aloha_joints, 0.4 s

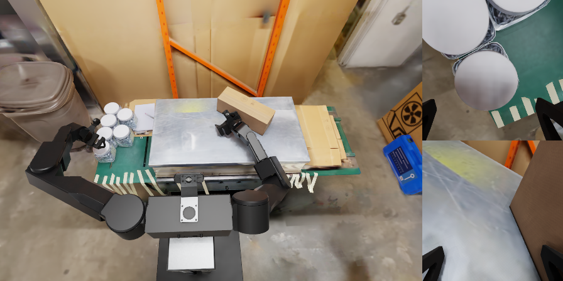R joints -35 30 31 -83 -34 18 37, 583 -164 198, 74 49 -47, 62 -76 18, 98. L joints 85 -63 -112 54 89 -34 -53, 475 531 169, 17 -9 -98, -44 -90 1, 100. Camera -185 -48 1254, 52 -3 -86, -4 -100 2
[1.491, -1.107, -1.953, 0.951, 1.548, -0.589, -0.918, 1.00, -0.616, 0.525, 0.540, -1.455, -0.593, 0.306, 0.646, 0.98]

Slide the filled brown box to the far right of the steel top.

[1.491, -1.107, -1.953, 0.951, 1.548, -0.589, -0.918, 1.00, -0.684, 0.563, 0.525, -1.291, -0.613, 0.377, 0.598, 1.00]
